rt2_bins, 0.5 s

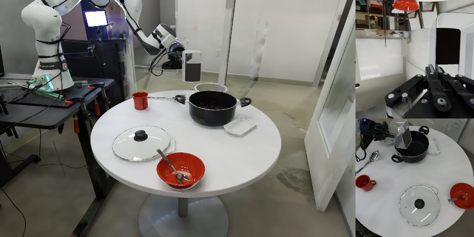R 676 28 300, 35 -93 -10, 93 36 -2, 3. Camera 838 -971 549, -16 86 -48, 98 19 0

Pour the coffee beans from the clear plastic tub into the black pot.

0 70 120 132 143 130 108 255
